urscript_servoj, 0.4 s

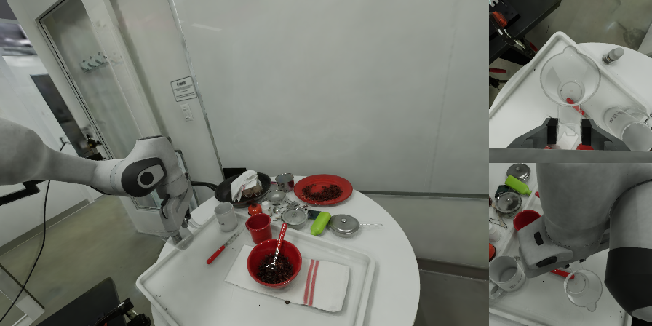R joints -42 44 28 -93 -26 130 -75, 656 -214 201, 0 -1 -100, 89 45 0, 25. Camera 301 -678 568, 80 46 -38, 40 -89 -22
servoj([-0.7287, 0.7726, 0.4942, -1.6172, -0.4573, 2.2771, -1.3043])
rq_move(173)

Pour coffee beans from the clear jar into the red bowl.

servoj([-0.7270, 0.9857, 0.5548, -1.4205, -0.3379, 2.0987, -1.4391])
rq_move(196)
